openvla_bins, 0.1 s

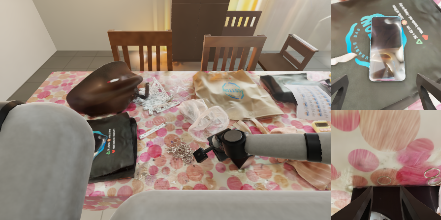R 232 184 675, 27 60 76, -33 -68 65, 35. L -364 173 595, 22 0 97, 95 21 -22, 88. Base. Camera 658, 0 -70 -71

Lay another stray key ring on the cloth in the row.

133 128 129 128 130 127 98 128 128 128 128 128 128 255 128 128 128
